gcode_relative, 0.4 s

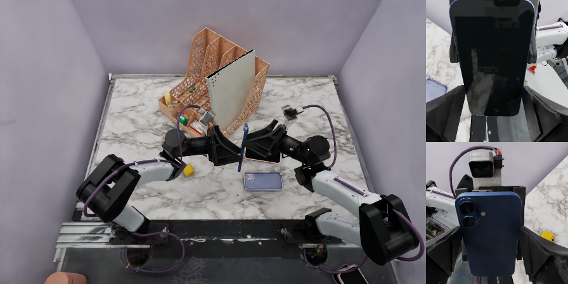R 229 -59 287, 37 90 22, 69 -11 -72, 71. L 199 -33 254, 4 -99 16, -70 9 71, 72. Camera -168 52 958, 50 -1 -87, 0 -100 1

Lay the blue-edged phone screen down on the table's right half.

T1 G91 G1 X0.0 Y0.0 Z0.0 A-0.1 B0.1 C0.0 S57.9
T2 G91 G1 X-0.1 Y0.1 Z0.4 A0.0 B0.0 C0.0 S84.6
